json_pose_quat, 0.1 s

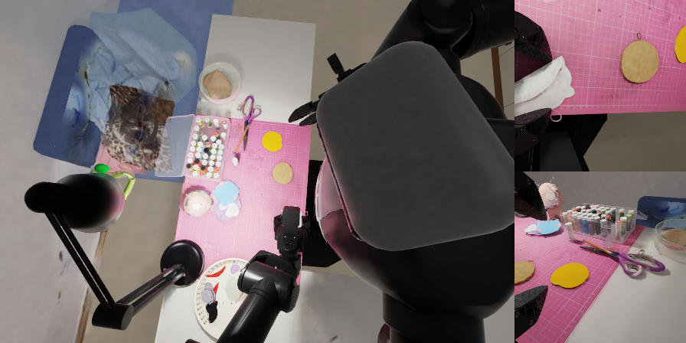R 128 -264 111, 75 33 -58, -53 -23 -82, 85. L 102 46 12, -13 -50 -86, -99 -1 16, 63. Camera 225 61 882, 2 -19 -98, -100 -8 0
{"right": {"position": [0.128, -0.264, 0.111], "rotation": [0.385, -0.742, 0.487, -0.252], "gripper": 0.085}, "left": {"position": [0.102, 0.046, 0.012], "rotation": [0.235, 0.698, -0.664, 0.129], "gripper": 0.063}}

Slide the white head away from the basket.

{"right": {"rotation": [0.384, -0.742, 0.487, -0.253]}, "left": {"position": [0.094, 0.043, 0.012], "rotation": [0.236, 0.698, -0.664, 0.128]}}
